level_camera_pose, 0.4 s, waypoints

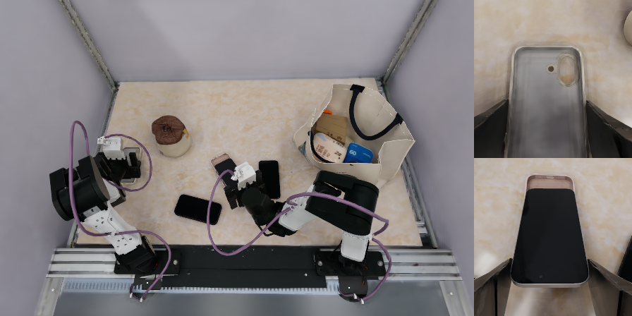R -29 902 406, -46 31 83, 87 -2 49, 72. L -434 935 519, 0 41 91, 100 1 -1, 75. Camera 955, -3 87 49, 100 4 0
R493726352454531583587498549072 L392734380500541591600501499075

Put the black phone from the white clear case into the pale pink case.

R491727353454529584588499548060 L392734379502542591600500498060
